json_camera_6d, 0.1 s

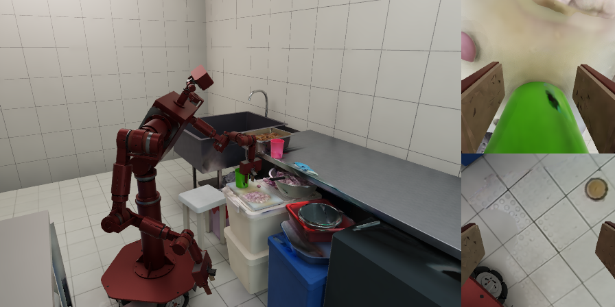R -94 607 1393, 33 89 31, -12 36 -92, 74. L 120 172 1934, -5 91 42, -83 19 -52, 42. Base. Head 32 58. Camera 908, 0 -94 -34
{"right": {"position": [-0.094, 0.607, 1.393], "rotation": [0.936, -0.269, -0.226, -0.118, 0.365, -0.924], "gripper": 0.074}, "left": {"position": [0.120, 0.172, 1.934], "rotation": [0.553, 0.373, -0.745, -0.832, 0.194, -0.520], "gripper": 0.042}, "base": [0.000, 0.000, 0.000], "head": [0.557, 1.011]}

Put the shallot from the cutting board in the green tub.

{"right": {"position": [-0.094, 0.607, 1.392], "rotation": [0.936, -0.268, -0.226, -0.118, 0.365, -0.924], "gripper": 0.074}, "left": {"position": [0.128, 0.171, 1.940], "rotation": [0.596, 0.321, -0.736, -0.803, 0.217, -0.556], "gripper": 0.042}, "base": [0.000, 0.000, 0.000], "head": [0.555, 1.011]}
